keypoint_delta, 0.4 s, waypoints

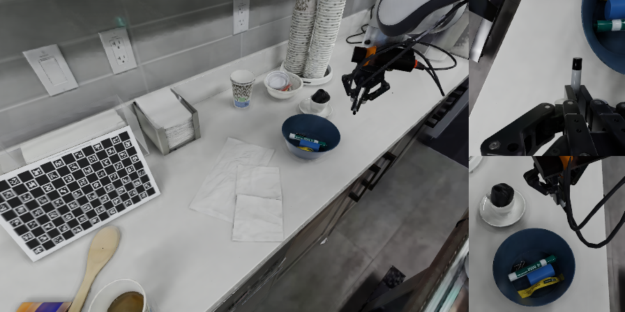R 375 451 617, -5 98 -18, -92 2 39, 10. Camera 576, 1 74 67, 100 -1 0

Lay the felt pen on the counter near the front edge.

R568502529491503515508501506
